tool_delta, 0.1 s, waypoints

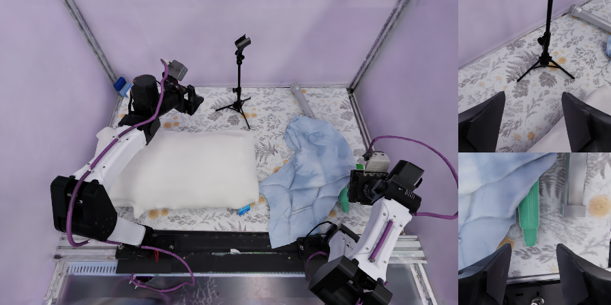R 410 743 272, 10 83 55, 99 -4 -11, 51. L -131 575 565, 60 20 77, 79 0 -61, 61. Camera 855, -2 86 51, 100 2 0

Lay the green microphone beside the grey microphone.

R490494502504497501499 L499500500500500500501
